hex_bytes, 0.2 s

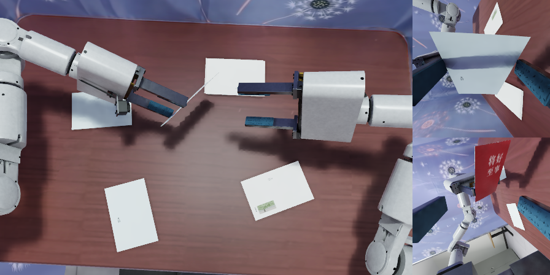R 77 592 195, -96 26 12, 21 93 -29, 94. L -66 641 211, 89 35 -29, -35 94 6, 90. Camera 785, 0 97 23, 100 0 0

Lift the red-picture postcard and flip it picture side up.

8287E486086A7ED7850008377118A6AF47D96C417F
